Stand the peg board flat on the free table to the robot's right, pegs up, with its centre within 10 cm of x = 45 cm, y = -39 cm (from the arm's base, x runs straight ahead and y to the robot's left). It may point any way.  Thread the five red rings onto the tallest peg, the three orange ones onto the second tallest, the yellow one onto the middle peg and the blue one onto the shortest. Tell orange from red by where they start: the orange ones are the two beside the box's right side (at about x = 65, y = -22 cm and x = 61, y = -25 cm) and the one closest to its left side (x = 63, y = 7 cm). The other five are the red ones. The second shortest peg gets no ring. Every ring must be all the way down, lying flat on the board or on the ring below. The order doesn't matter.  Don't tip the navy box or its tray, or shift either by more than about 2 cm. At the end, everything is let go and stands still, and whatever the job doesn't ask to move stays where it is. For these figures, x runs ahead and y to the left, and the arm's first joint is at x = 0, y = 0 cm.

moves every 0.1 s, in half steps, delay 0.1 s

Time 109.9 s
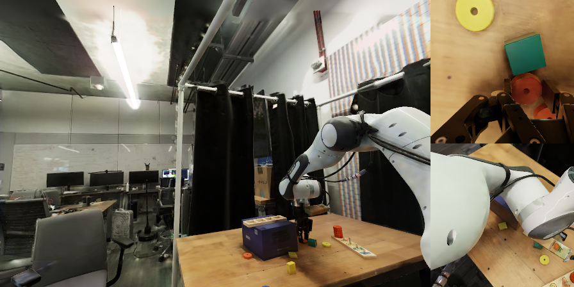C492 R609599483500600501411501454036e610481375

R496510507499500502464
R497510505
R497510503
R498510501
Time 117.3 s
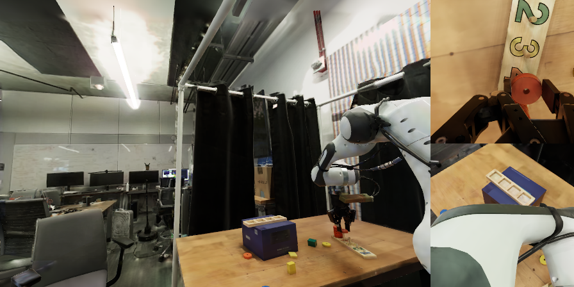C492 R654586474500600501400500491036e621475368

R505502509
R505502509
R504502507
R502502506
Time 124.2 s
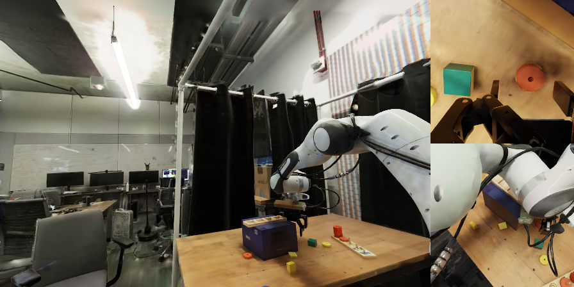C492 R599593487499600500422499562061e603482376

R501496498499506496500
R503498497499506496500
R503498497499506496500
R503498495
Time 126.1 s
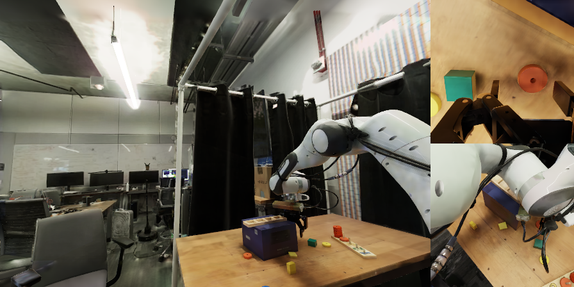C492 R599595486502600499428502569061e602483376

R485530521502512501500
R487526521505508503500
R488522522505506503500
R491516519505504503500
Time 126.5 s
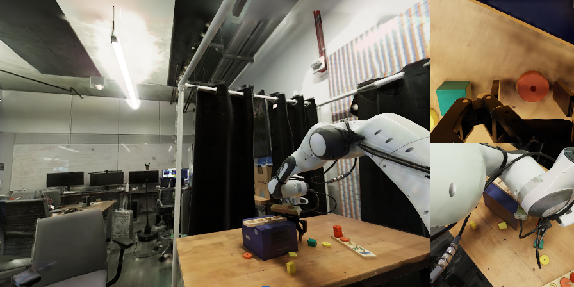C492 R598599486502600498432503573061e601485378

R491510517505502503500
R491506517505502503500
R493502517506502505500
R492500515506502505500
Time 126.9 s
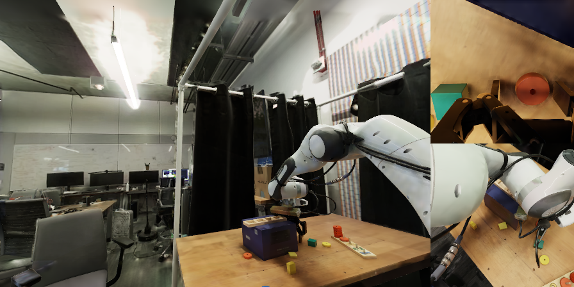C492 R598600487503600498432503573061e601486379

R493500512506502505500
R491500513506502505460
R493500511505502503460
R494500508503500503460
R494502508503500503460
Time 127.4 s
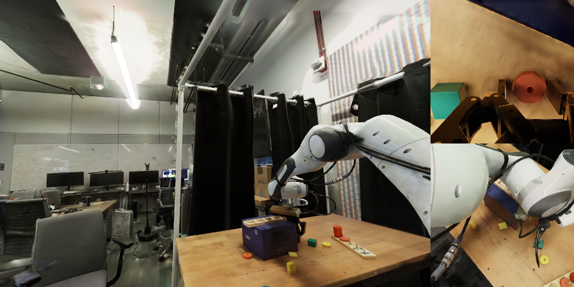C492 R597600488502600499433502574044e601486379

R495502506502500501461
R499502502502500501464
R498502501500500500464
R499504498500498500464
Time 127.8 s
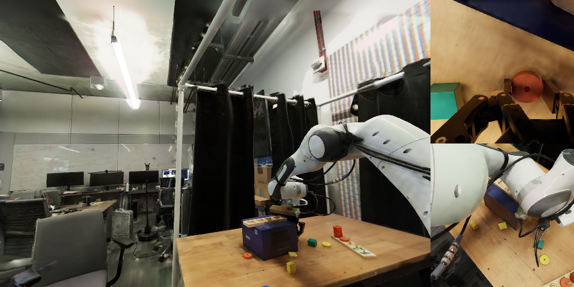C492 R597600489501600500433500574036e600486379

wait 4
R503494495
R506484492500496500490
R518458482500488500490
R528430475500482500490
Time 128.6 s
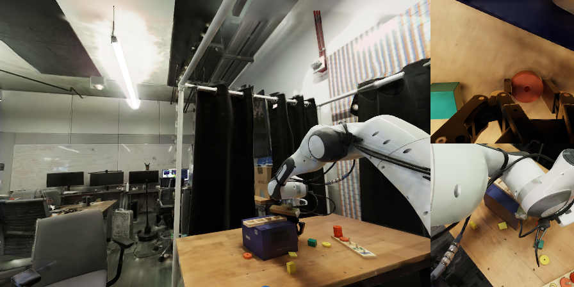C492 R597600489501600501432500573036e601486378

R561404461500470500490
R590386444498460501490
R631394429496450501490
R662410422496446499490
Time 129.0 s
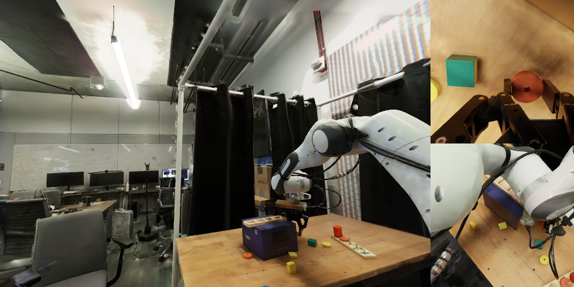C492 R604591488501600502422499562036e604482375

R676434420496444499490
R679450421495444497490
R660462429495450497490
R644466436495454497490
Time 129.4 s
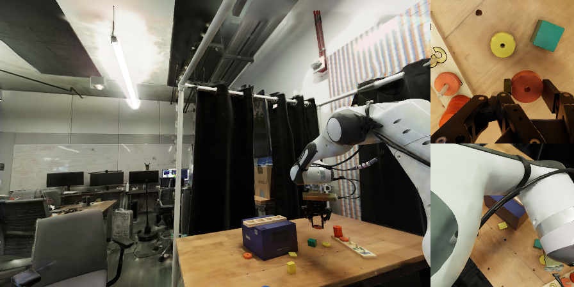C492 R631583481500600503408499540036e613476369

R615476446496462499490
R597484454496468499490
R563500466496480499490
R537512478498488499490
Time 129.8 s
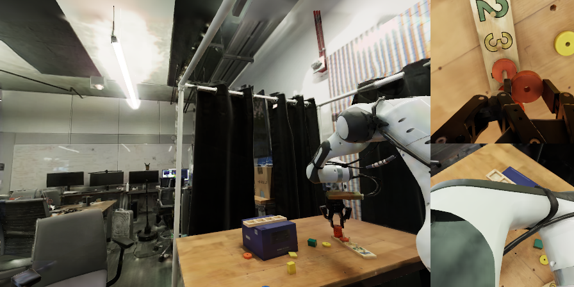C492 R650582476500600502403500523036e618474367

R515514489498494499490
R508514498
R504508501
R505500503
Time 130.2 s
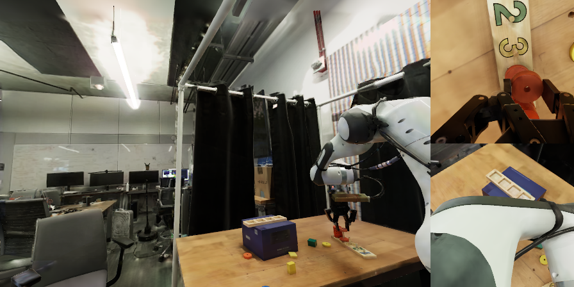C492 R653585474500600500402500520036e620475368

R505494503
R505490503
R502488501
R502488501
R502488501
R502488501
R502490499
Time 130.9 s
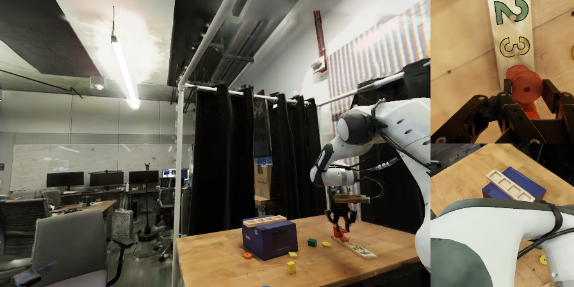C492 R653586475501600501402500519036e620475368

R501492498
R501494496
R499496496
R498498494
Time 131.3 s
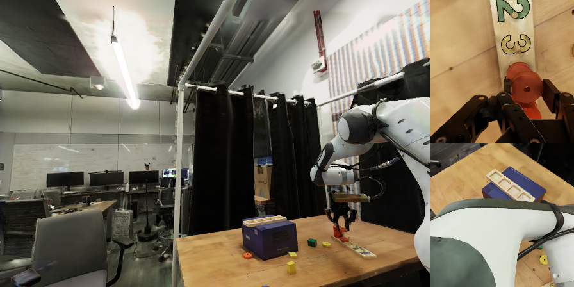C492 R654585475501600501402501519036e620475368

R498500494
R498500494
R498502494
R498502494
R498502494
R498502494
R499500496
hold
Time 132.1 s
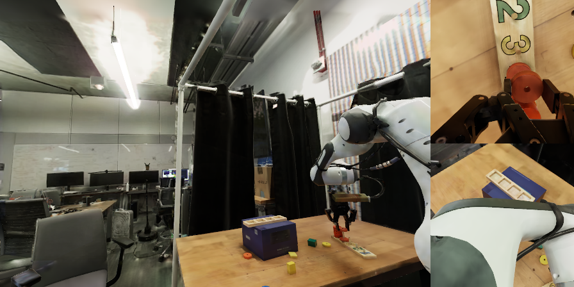C492 R654585475501600501402501518036e620475368

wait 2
R502500501
R503502503
R503502503
R504504505
R504504505
R504506505
R502506508
R502506508
R502508508
R502508508
R502508508
R502510508
R503510510
R503508510
R503506511
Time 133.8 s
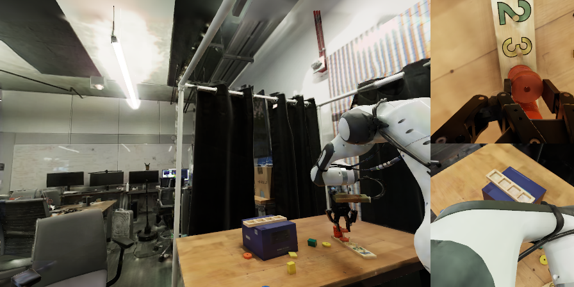C492 R654586474501600500402501519036e620475368

R503502511
R502500512
R500500508
R500502506
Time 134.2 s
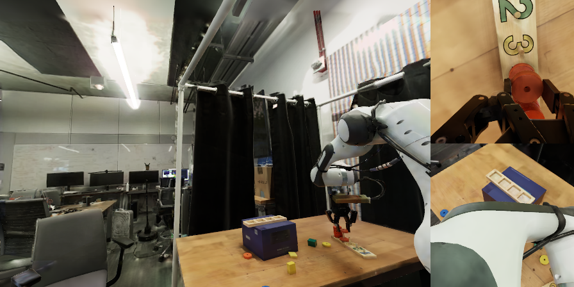C492 R655586475501600500402501519036e620476369

R499504504
R499504502
hold
hold
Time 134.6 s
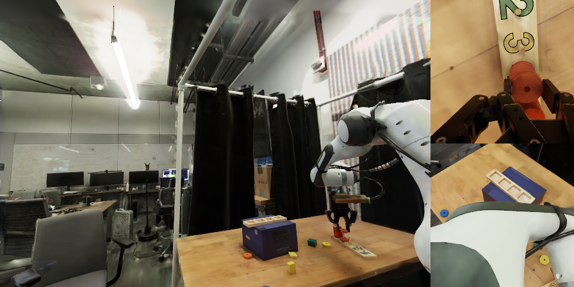C492 R655587476501600500402501519036e620476370

R499502502
hold
R498504501
R498506501
R500510500
R500514500
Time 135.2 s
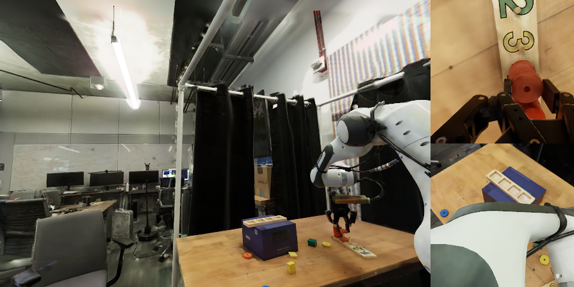C492 R655587476501600501402501519036e621477370

R499516498
R499512498
R498508499
R497502497
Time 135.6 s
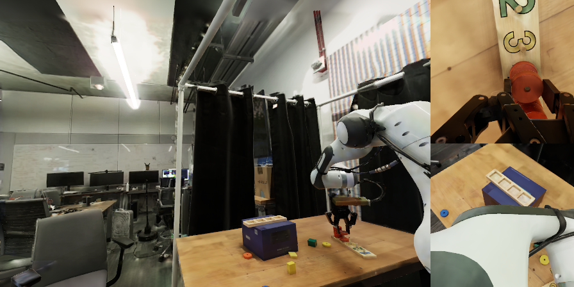C492 R655589476501600501402501519036e621477371

R497500497
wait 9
R499504496
R499510498
R499518498
R500522500
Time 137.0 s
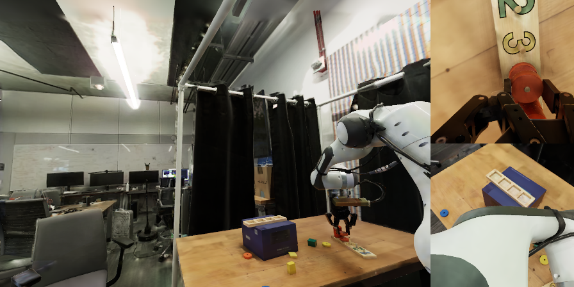C492 R655590476501600501402501519036e621478371

R500524500
R502522501
R503518503500498500517
R503512503500498500517
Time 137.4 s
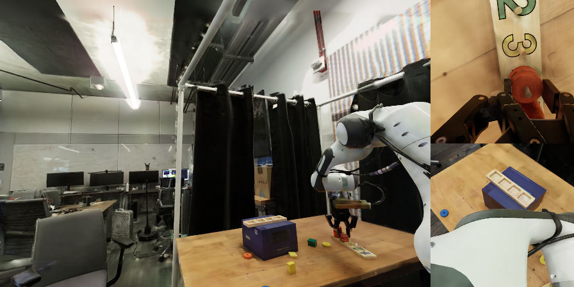C492 R654593476501600501402501519036e621478371

R503508503500498500517
R503506503500498500511
R503504503
R503504503
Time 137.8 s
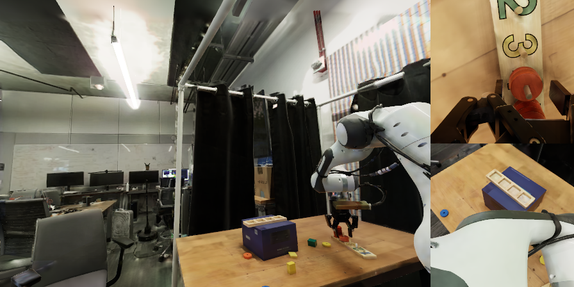C492 R654593476501600501402501519053e621478371

R503504503
R501504504
R501504504
R501502504
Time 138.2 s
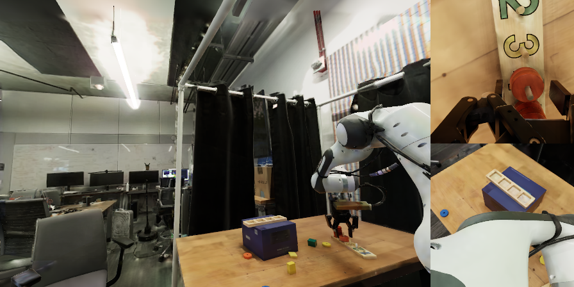C492 R655594476501600501402501518053e621478372

hold
R501498504
R501486504
R501476504
R501448502
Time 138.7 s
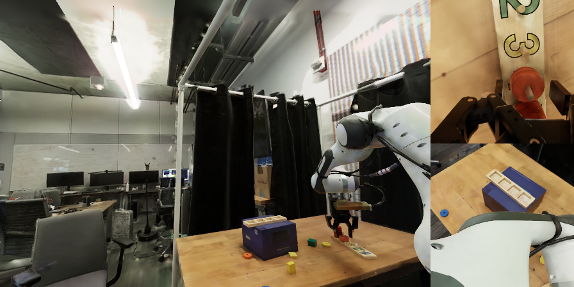C492 R655594476501600501402501518053e621478372

R499424498
R484408482496502501507
R471400467496504501507
R438414439498508501505
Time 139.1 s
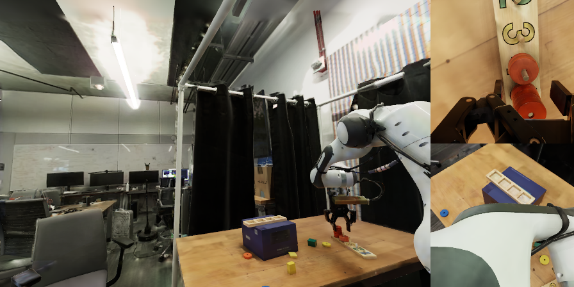C492 R655586478500600503402500518058e620477370

R406434416499512498500
R372454386501518498500
R351468365505522494500
R342472358508526493500
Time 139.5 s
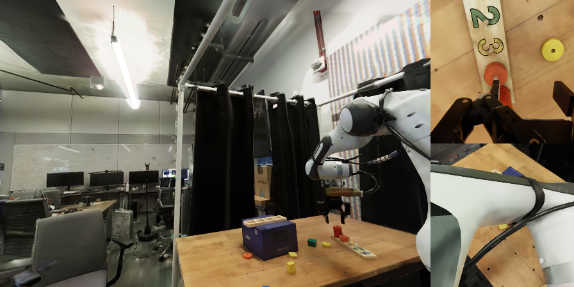C492 R642577472499600504403499522061e617470360

R342472349510528493500
R342474351512530492500
R345474355514530492500
R346478363516532491500
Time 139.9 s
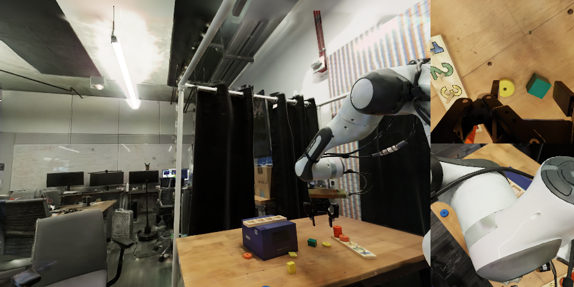C492 R617574457503600508406500534061e613462343

R346482371516534491500
R347486381516534491500
R349488389516534491500
R350490399516534491500
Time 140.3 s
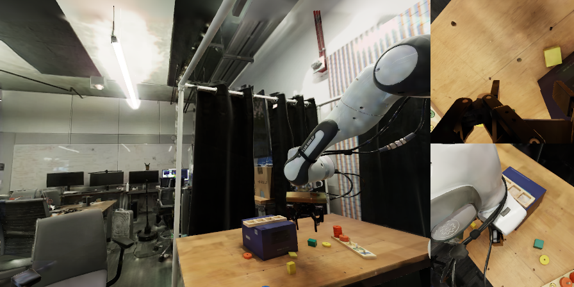C492 R591572441508599513411501547061e610458328

R351492407518534490500
R350494418515532489500
R350496424515532487500
R357502447512534486500
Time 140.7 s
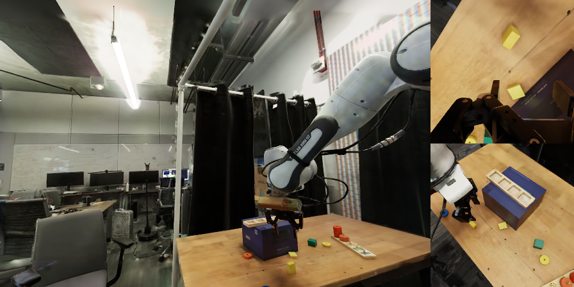C492 R564572429513597519419499558061e607458322

R358508474512536486500
R377520521511536486500
R393534560508536485500
R419552604506534486500
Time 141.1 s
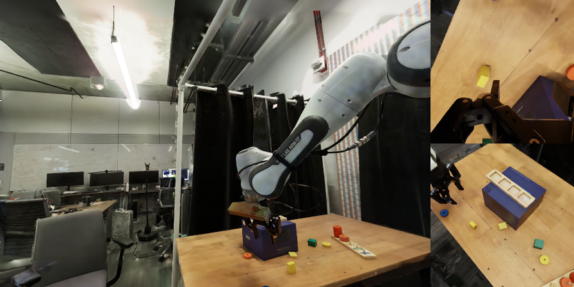C492 R543572422520595524427498569061e601459328

R434564635507532488500
R454576637505528488500
R467580631505524488500
R480574606503520489500
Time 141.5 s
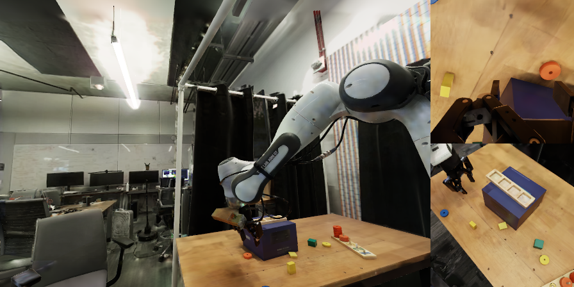C492 R533580438526594523436499577061e594466348

R488564585505518488500
R497544559505514490500
R502528541507512489500
R506510525505508490500
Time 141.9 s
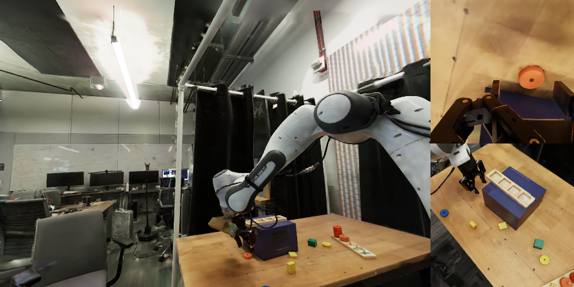C492 R530591449528594521440500580061e589475362

R509498516505506490500
R509492510506506492500
R511492507508506491500
R512492507505506490500
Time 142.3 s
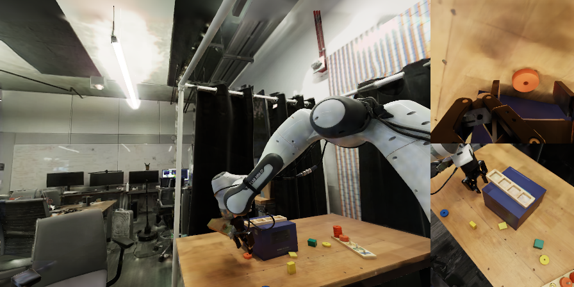C492 R529592451529593521441500581061e588477364

R514494506505506490500
R510494505504504493500
R506498505505502494500
R505500503
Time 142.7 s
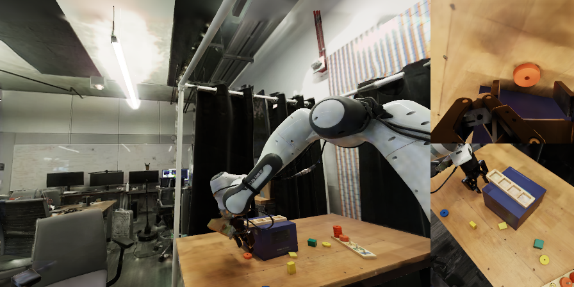C492 R531591451532592522443501582061e587477364

hold
hold
hold
hold
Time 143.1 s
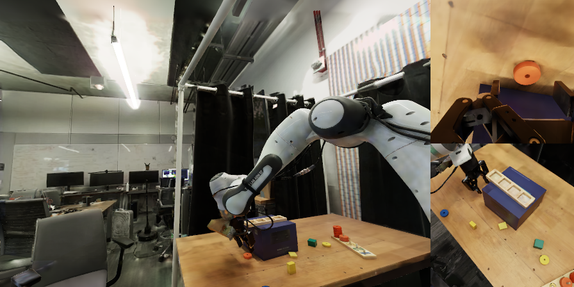C492 R531591452534591523443500582061e586477364

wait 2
R499508502
R500518506
R502526512
R501534516
R499534519
R498534520
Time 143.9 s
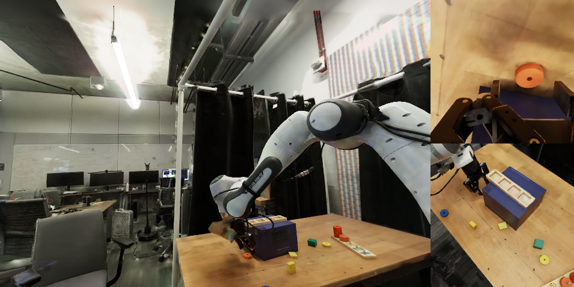C492 R533594452535591522443502582061e586478365

R495528518
R494524514
R493516511
R492510509
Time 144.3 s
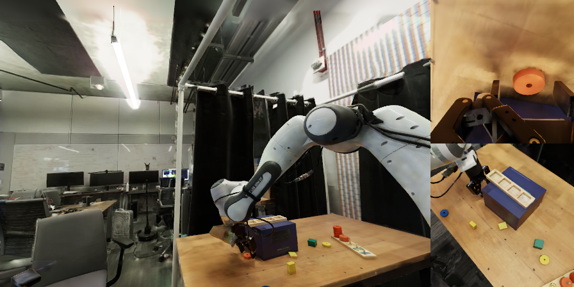C492 R533598454535591522443502582061e585480367

R492506507
R491504505
R494502502
R496500501
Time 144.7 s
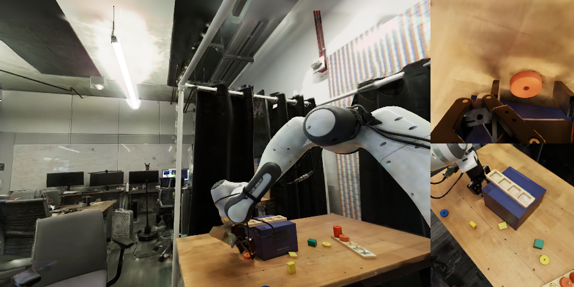C492 R533599455534591523443501582061e585481368

R499500498501500502460
R501500498501500502460
R501500498500500500460
R503500495498500501460
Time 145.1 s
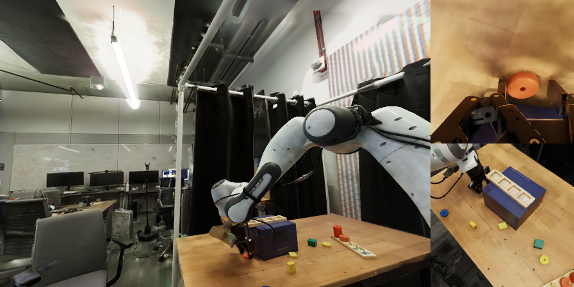C492 R532599455533591523443500582044e585481368

R503500495498500501461
R503500495498500501465
R503500495498500501465
R503500495498500501465
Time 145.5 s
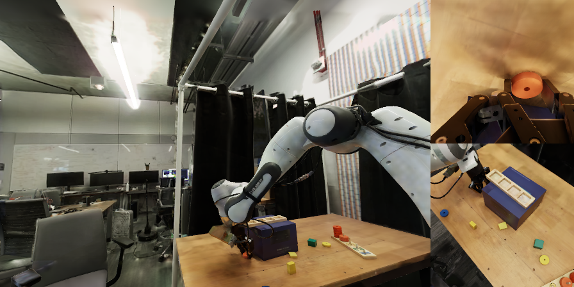C492 R532599455533591523443500582036e585480368

R503500495
R503500495
R503500495
R503500495
R503492489
R502484485
R497458470498496501490
R494432458500492500490
R501406427500486500490
R511390398501482498490
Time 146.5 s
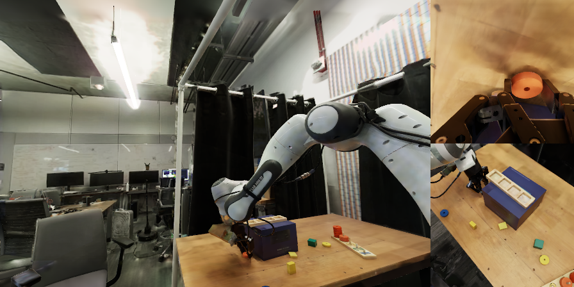C492 R531596452532592523442500582036e586478365

R535398368501480498490
R555412352501478496490
R579436359501474498490
R592452376501470498490
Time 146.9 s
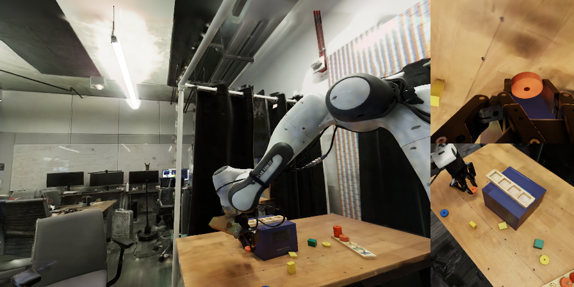C492 R533584436530592525436501577036e592467350

R621462417502466499490
R644466450504464499490
R667466493504464501490
R678466523504466501490
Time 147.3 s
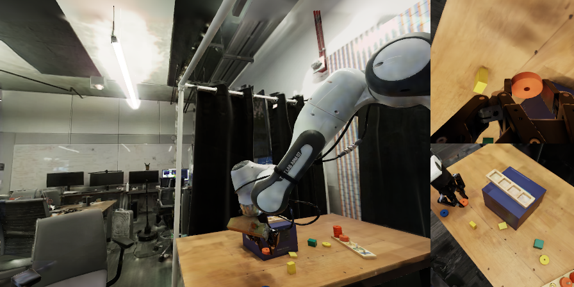C492 R549581424527592528425501566036e600460332

R677468547504468501490
R671470561504468499490
R662472574504468499490
R657474582503468497490
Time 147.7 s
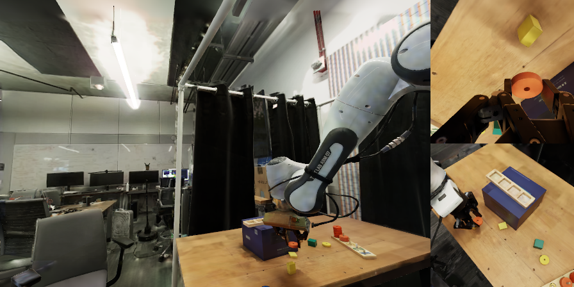C492 R580579432521592532416500555036e609458322

R654476589503466497490
R654478594503466495490
R652482596503466495490
R650488601501468496490
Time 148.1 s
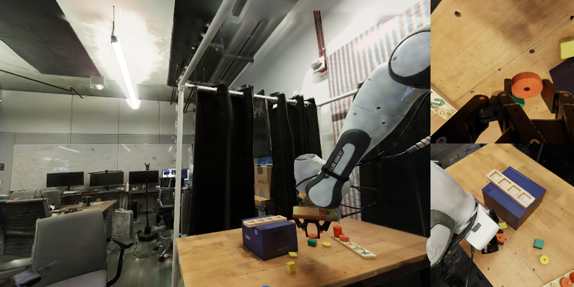C492 R602576441516592536410499544036e613458322

R650490609501468496490
R652490617500470494490
R651492619500470494490
R652494621500472492490
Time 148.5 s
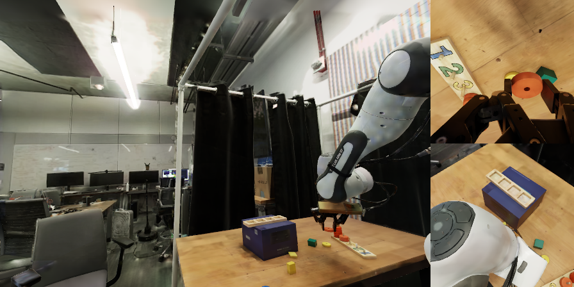C492 R625575452510592538406497533036e616458329

R637500615500474492490
R625504610500476492490
R596526596498480492490
R572544585498484492490
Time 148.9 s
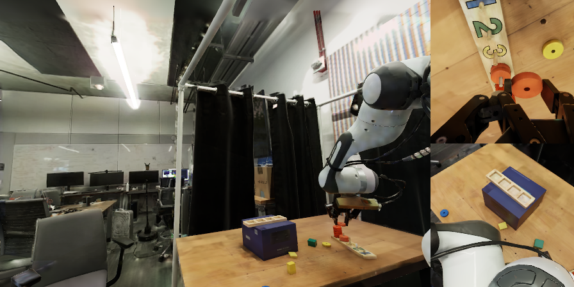C492 R646574464508591540403497525036e617461340

R539554568496488495490
R515554558497490497490
R501542552499490496490
R498530549501490496490
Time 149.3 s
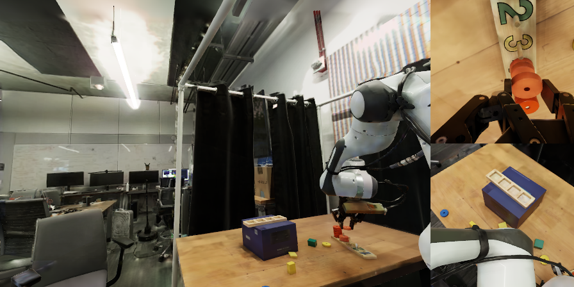C492 R654581469508592539403499522036e617465351

R496514541501492498490
R495504537501492498490
R493498533501492498490
R493496531501492498490
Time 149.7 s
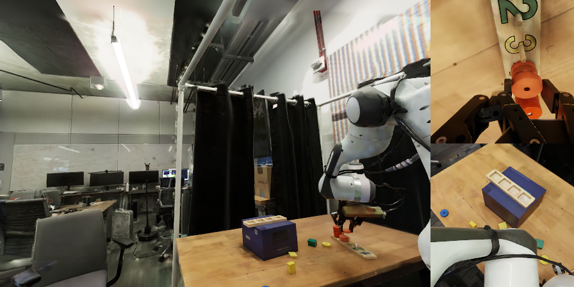C492 R655585471508592539402499522036e617466354

R492498530501492498490
R492498530501492498490
R493500525499494498490
R497502518
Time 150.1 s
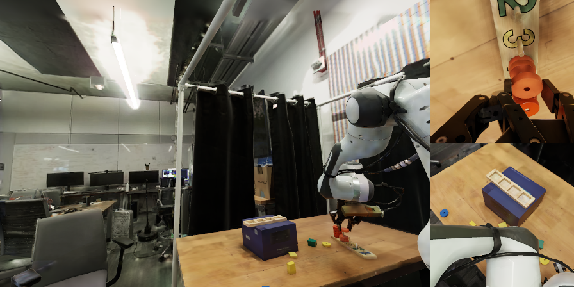C492 R654584473508592539402500520035e617467355

R500504508
hold
hold
R498498494
